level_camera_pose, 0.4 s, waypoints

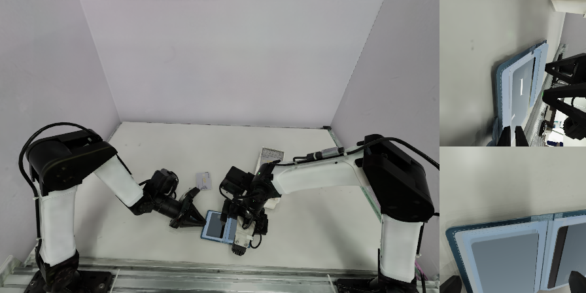R 72 634 359, -19 98 5, -95 -20 22, 93. L -48 645 377, 87 47 -18, 46 -88 -8, 5. Camera 664, 1 65 76, 100 -2 0
R518658340481598505405480522093 L488661344587547482546412492005

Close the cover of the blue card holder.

R517660340481598505405480524094 L490663345586547483547412492005
